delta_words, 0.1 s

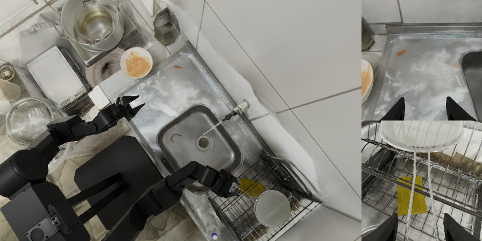R 230 951 -199, 76 50 -41, -46 -2 -89, 47. L -188 970 187, 73 43 53, 59 -1 -81, 42. Camera 1287, 0 99 10, 100 0 0

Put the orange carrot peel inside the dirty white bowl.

R left 19 up 16 away 8 tipright 1 open 8 L right 30 down 27 away 50 tipnear 1 ccw 2 tipleft 2 open 1
